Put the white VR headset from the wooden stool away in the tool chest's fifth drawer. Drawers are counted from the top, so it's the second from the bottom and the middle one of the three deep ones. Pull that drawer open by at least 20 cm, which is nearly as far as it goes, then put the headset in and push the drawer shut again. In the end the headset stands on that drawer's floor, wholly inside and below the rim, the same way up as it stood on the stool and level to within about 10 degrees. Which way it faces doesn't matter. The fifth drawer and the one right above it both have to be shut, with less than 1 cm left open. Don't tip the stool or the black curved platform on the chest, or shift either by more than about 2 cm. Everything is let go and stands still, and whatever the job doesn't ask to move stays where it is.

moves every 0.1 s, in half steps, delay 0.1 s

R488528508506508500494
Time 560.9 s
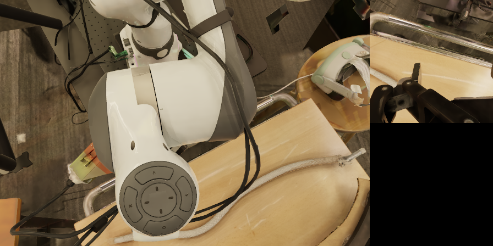C571 R482654283486595527568489572088e471555378

R477556518513516502494
R450608540527530504489
R432648556535544505494
R418672571540554508490
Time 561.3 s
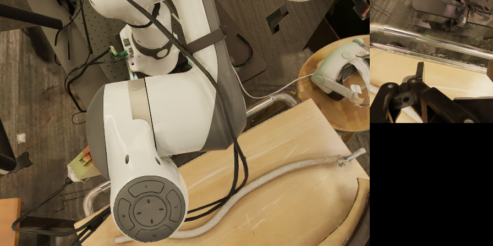C571 R477662287487593535573485567077e472556374

R411678580542560512495
R408670591542562518490
R409662600539562523494
R405648609537562530489
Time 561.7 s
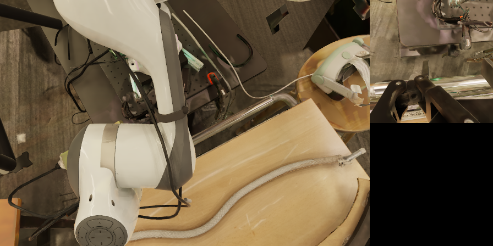C571 R463687301494582557589479540066e475559358

R404638618537562536494
R399624628536560545489
R395612636537558553495
R387596643538556563488
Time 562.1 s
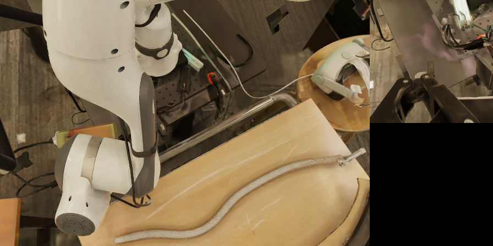C571 R448707320499568573599491510055e477567341

R381582649538552572494
R373558645538544582489
R366540643538538591494
R365516627538532595488
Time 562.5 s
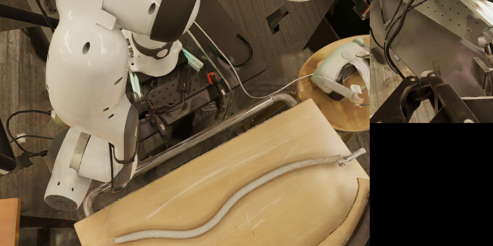C571 R432718342500553585596525485043e477579327

R367502613534528598493
R371494593531526601488
R371490574529524602495
R374500558526524603490
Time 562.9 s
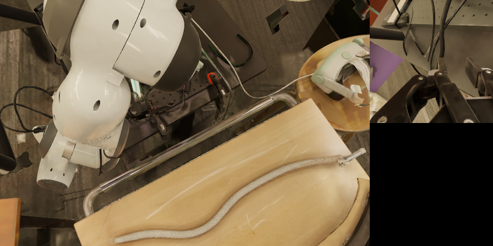C571 R415720361495536593570568477029e478593316

R377510549522526604494
R385534546517530604488
R396554547511534604493
R407590550508538601495
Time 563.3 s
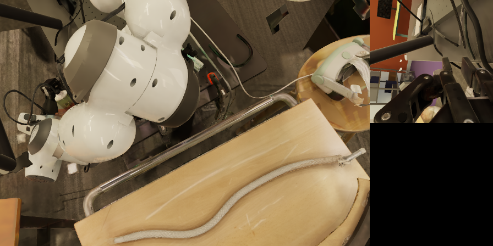C571 R399720369494524597525594478018e479610308

R414616554504540600500
R441656551502544594500
R465690547498546589500
R506714530495546575500
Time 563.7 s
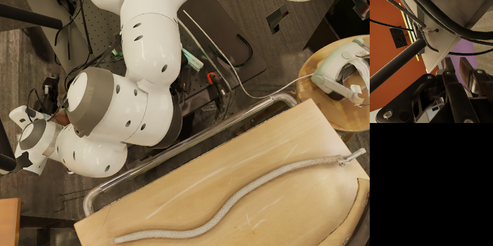C571 R390735377503523597473594479016e471633304

R535722516491546562500e404630528
R566716491487550549500e403594532
R587706471480556540500
R610688449475564532500
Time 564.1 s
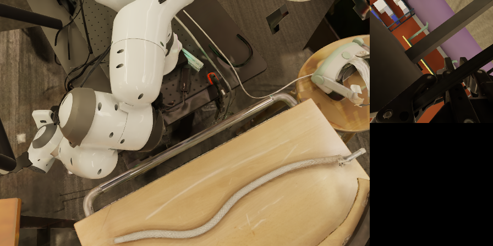C571 R396766381516529594442580485016e461652306

R622672435472568524500
R636654421472570518500e408518535
R646642412472572511500e407512537
R654624399473576507500
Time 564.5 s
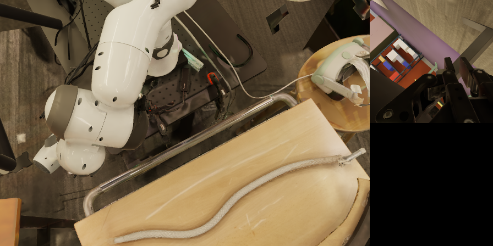C571 R416791374539544581430571495016e451658310

R656610385474580504500
R655590371477582499500
R654576361478582497500
R650560349479584494500e430508542
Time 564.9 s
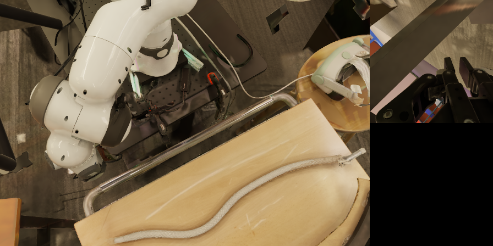C571 R440806358565553555431571513016e441659315

R646548342481584494500e432510543
R636528331484586489500
R626512319485588486500
R613494313486586484500
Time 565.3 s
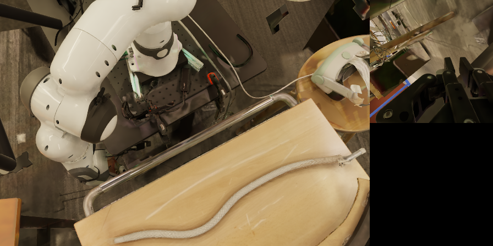C571 R464813336582553520443576531016e433660319

R606484309488586483500
R583478338492574484500
R564474367495560485500
R533482422499540490500
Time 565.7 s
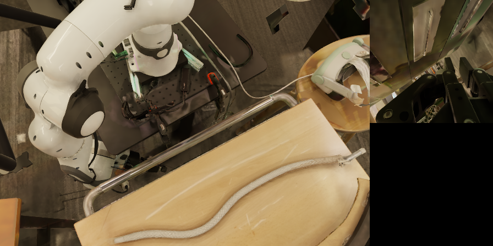C571 R480811309587546483465583544016e428661324

R513490458501524496500e492500507
R501496483502514499500e496498501
R497498492502508499500
R499496496
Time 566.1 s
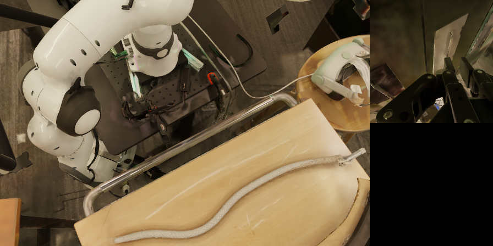C571 R483809302586543472473584547016e426662325

R499496498
R499496498
hold
hold
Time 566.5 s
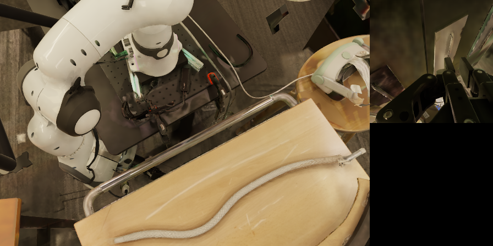C571 R483809301585543471474584548016e426662325

R498496501
R498496501
R498496501
R498496501
R497496499
R516506497
R534516495
R548524493
R554534493
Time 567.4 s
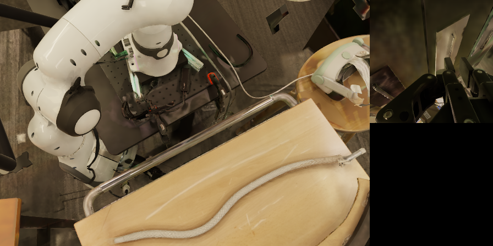C571 R485809301585543470475584548016e427662325

R551540496
R539544489e540536487
R526544483497498505500e540534487
R515540482497498505500
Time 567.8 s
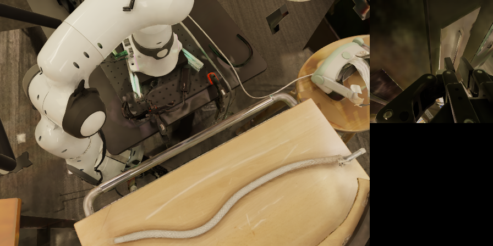C571 R491811300586542470476584549016e429664324

R511538484497498505500
R508536487
R505534490
R506536492
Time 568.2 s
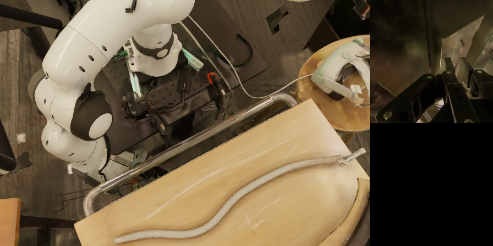C571 R493813298585543470475584549016e432666323

R506536492e532530494
R508534491e534530493
R509532495
R509526497
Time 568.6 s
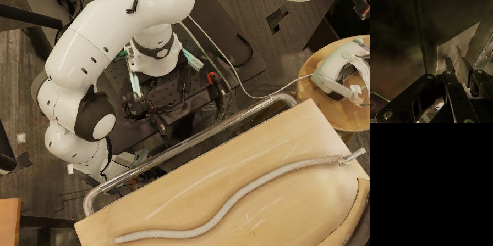C571 R493815297585544470474583549016e433667322

R507520496
R506518494497498499484
R504516494497498499484
R504516494497498499487
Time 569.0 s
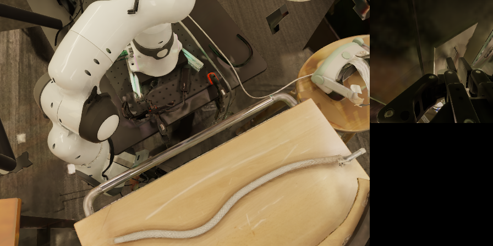C571 R493816297585544471473583549009e435668322

R505512496497500499495
R505512496500500500495
R505512496500500500495
R505512496
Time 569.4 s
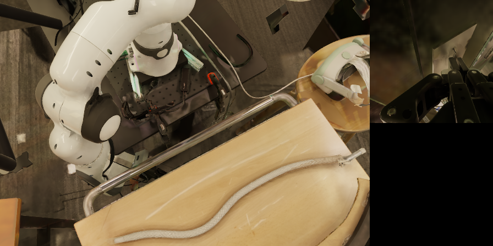C571 R493816297585543470474584548005e435669322

R505512496
R505512496
R505512496
R505512496
R505512496
R505512496
R505512496
R505512496
R505512496
R505512496
R505512496
R505512496
R505512496
R505512496
R505512496
R505512496
R499506504
R492500515
R483500533
R475500551
R460500576
R448500599
R450500597e470494518
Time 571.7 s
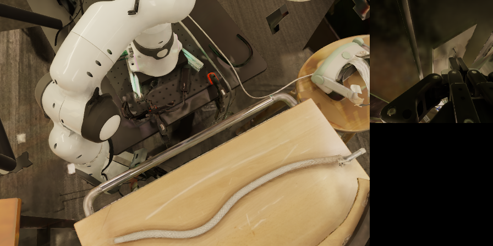C571 R492816300586542470475584548005e435669322

R445500607e465494522
R443500609
R442500612
R454500589
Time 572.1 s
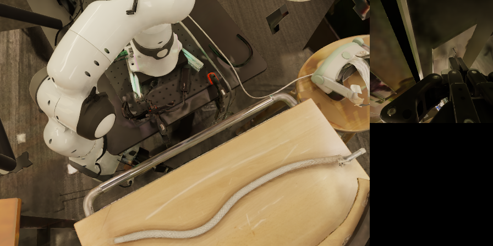C571 R485816312586542470475585547005e431669325

R452500592
R451500594
R447500602
R454500589
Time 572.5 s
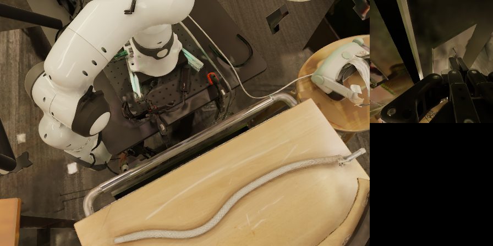C571 R480816322585542469475584548005e428669327

R450500597
R447500602
R448500599
R450500599e450502552
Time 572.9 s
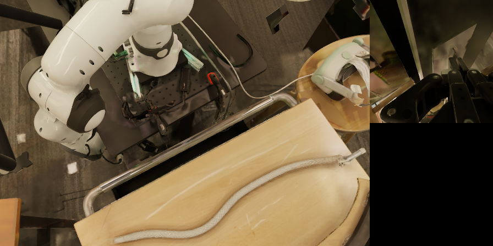C571 R475816332585542469475584548005e425670331

R452500592e451500554
R459500581
R466500570
R471500558
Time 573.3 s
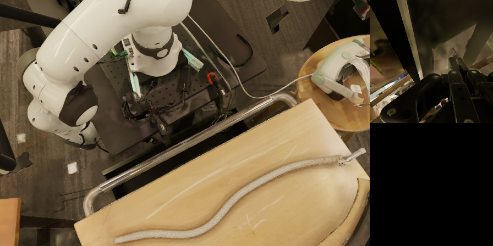C571 R469816342585542469475584548005e421671336

R478500543
R483500537e471494533
R485500532e470494535
R487500530
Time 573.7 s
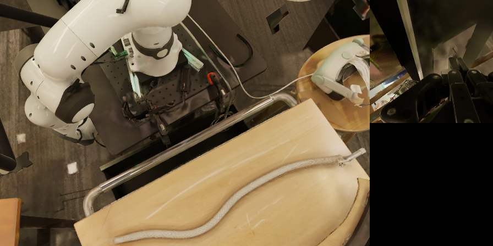C571 R467816346585543469475584548005e419671338

R488500527
R490500522
R493500517
R494500515
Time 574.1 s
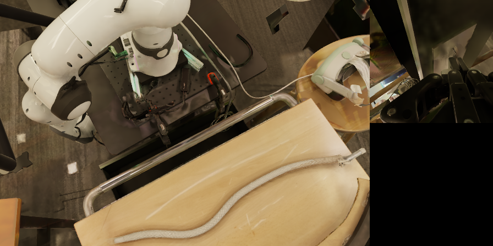C571 R466816347585542469475584548005e417671341

R496500512
R497500511503498501514
R497500509503498501508
R495492516503498501510
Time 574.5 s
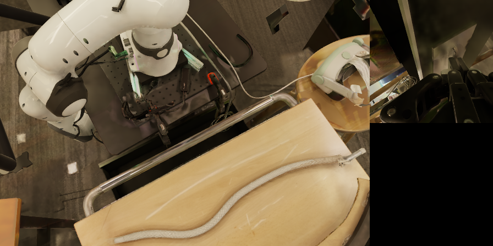C571 R465817349585543470474584547010e415671343

R495480516
R499478509e485482507
R503476503e487482504
R507478496
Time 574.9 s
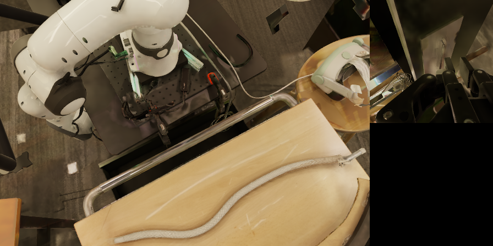C571 R463817353585545472472583548016e414671344

R509480489
R512482485
R514482485
R513484487
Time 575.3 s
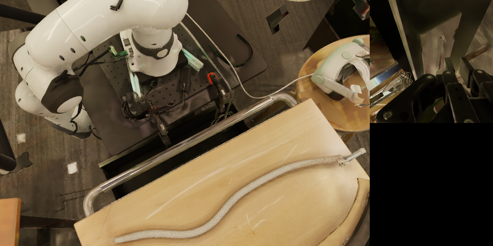C571 R463816353585545471472583548016e413670345

R510488491
R505492496
R501496497
hold
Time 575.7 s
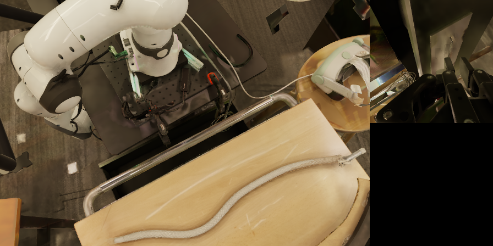C571 R464815352585544470474584548016e413669344

hold
hold
hold
hold
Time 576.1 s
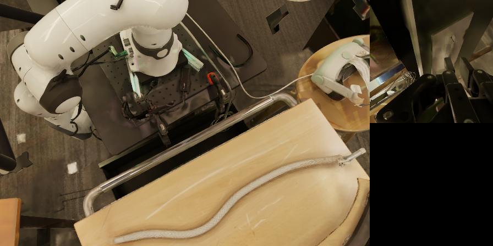C571 R464814351585543471473584548016e413669344

hold
hold
R496502501
R496504501
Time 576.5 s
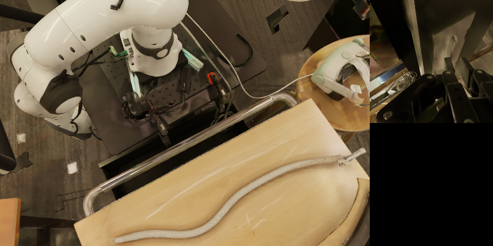C571 R465814351585543471474584547016e413669344

R498504501
hold
hold
hold
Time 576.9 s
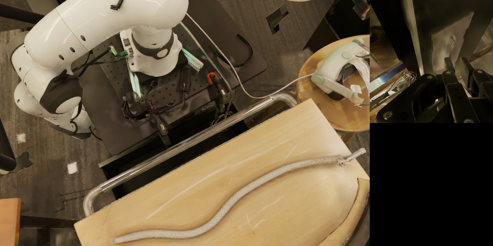C571 R464814352585543470474584548016e413669344

R473512515507486508500
R447520532511472515500
R395526553523446530500
R354528569533424542500
R324514573539410548500e568458400
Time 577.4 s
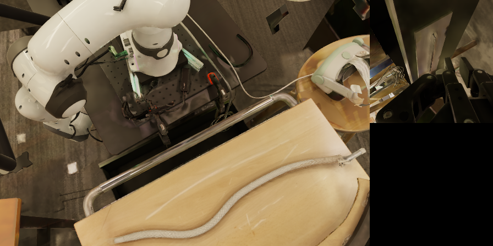C571 R456817357584551484461579548016e416668339

R309500567542402551500e581460400
R301476555542402551500
R294460551540402552500
R292434541541406548500
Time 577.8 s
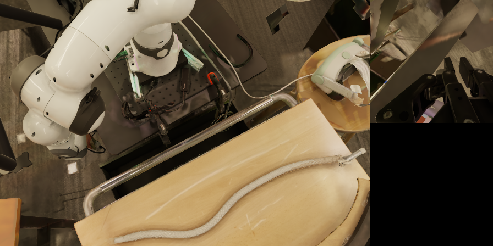C571 R427817366565569532424556533016e428663324

R294412534540408546500
R309382521540414539500e596466441
R321362513541418535500e591462449
R349338503540428527500
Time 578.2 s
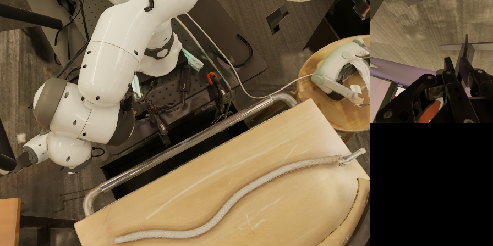C571 R397804369526568569406534502016e445660313

R371318498539436521500
R413298497537446511500
R449284498539454502500
R508278497535468486500e584366468
